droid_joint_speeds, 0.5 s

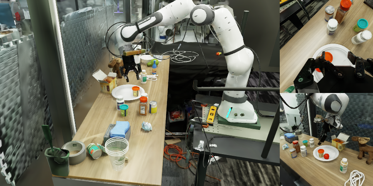R joints -15 33 13 -89 11 101 36, 602 28 123, -33 35 -88, 68 73 3, 67. Camera 201 1320 769, 23 -85 -48, -96 -27 0

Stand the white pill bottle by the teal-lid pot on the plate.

[0.21, -0.48, 0.06, -0.72, -0.23, 0.68, 0.22, 0.19]
